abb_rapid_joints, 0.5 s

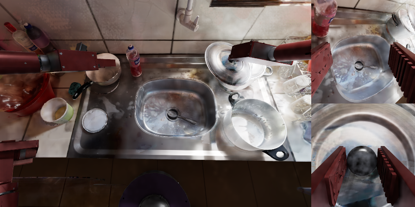R joints 36 60 -13 -62 101 64 34, 779 -306 238, 56 20 -80, 2 -97 -23, 29. L joints -9 70 -48 -85 -73 86 -50, 669 172 322, 50 -59 -63, -29 -80 52, 52. Base. Camera 388 -3 696, 37 2 -93, 4 -100 -1
T_ROB_R: MoveAbsJ [35.9,59.6,-13.1,-61.8,101.4,63.5,34.5], vmax, fine, tool0;
T_ROB_R: g_MoveTo 28.7;
T_ROB_L: MoveAbsJ [-8.8,70.4,-47.9,-85.4,-73.0,86.3,-50.2], vmax, fine, tool0;
T_ROB_L: g_MoveTo 51.9;
Set_base [0.0,0.0,0.0];

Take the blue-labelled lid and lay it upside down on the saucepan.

T_ROB_R: MoveAbsJ [38.4,57.4,-12.6,-79.7,98.2,49.4,56.0], vmax, fine, tool0;
T_ROB_R: g_MoveTo 0.0;
T_ROB_L: MoveAbsJ [-6.4,74.9,-51.0,-85.2,-74.4,82.1,-55.7], vmax, fine, tool0;
T_ROB_L: g_MoveTo 45.3;
Set_base [-0.1,-0.1,0.0];
